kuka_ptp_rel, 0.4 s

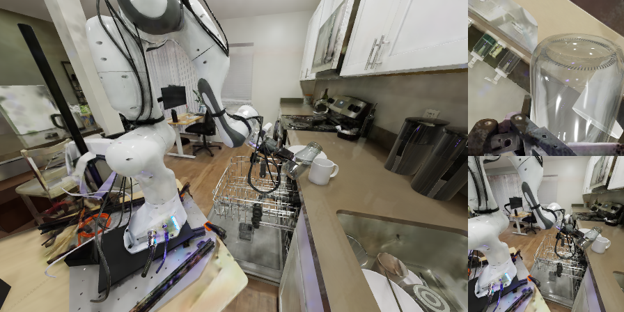R joints -38 -2 29 -149 -106 128 109, 485 -234 103, 39 -83 -39, 62 55 -56, 74. Camera -41 -497 405, 54 72 -45, 80 -60 0

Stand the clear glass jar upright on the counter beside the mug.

PTP_REL {A1 -1.04, A2 7.64, A3 -1.04, A4 0.35, A5 -12.26, A6 -14.86, A7 20.25}
GRIP(34.3)
